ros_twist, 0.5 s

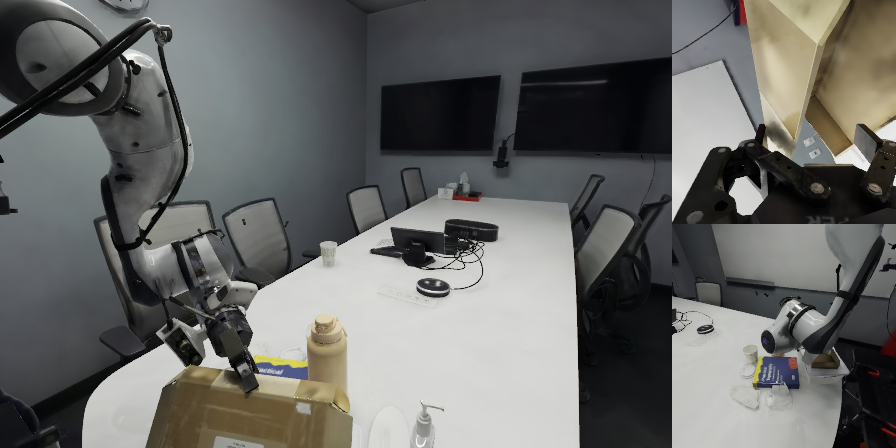R 406 -185 223, -33 -86 -39, 43 23 -88, 88. Camera 111 -532 638, 81 53 -26, 55 -84 -1

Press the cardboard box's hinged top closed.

twist: {linear: {x: 0.049, y: 0.026, z: -0.045}, angular: {x: 0.61, y: -0.61, z: -0.23}}
gripper: {position: 0.088}
